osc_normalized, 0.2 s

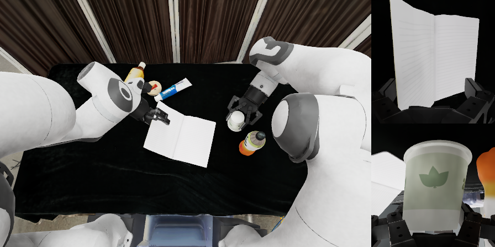R 454 -207 91, -71 50 -50, -58 -82 0, 54. L 418 99 122, -8 -51 -86, -14 -85 51, 85. Camera 140 -30 850, 36 3 -93, 8 -100 0

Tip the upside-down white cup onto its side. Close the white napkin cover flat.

[0.000, 0.000, 0.000, 0.000, 0.000, 0.000, -0.27, -0.028, -0.174, 0.108, 0.068, -0.011, -0.003, -0.06]
